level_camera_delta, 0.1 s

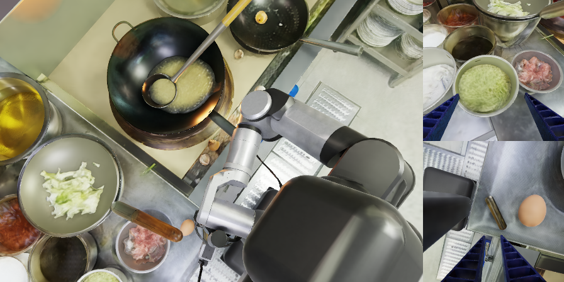R -1 935 -70, -11 97 -20, -95 -4 31, 26. L -273 807 -314, -42 59 69, 85 0 52, 103. Camera 981, 0 98 21, 100 0 0

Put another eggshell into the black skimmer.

R514496536509533490510
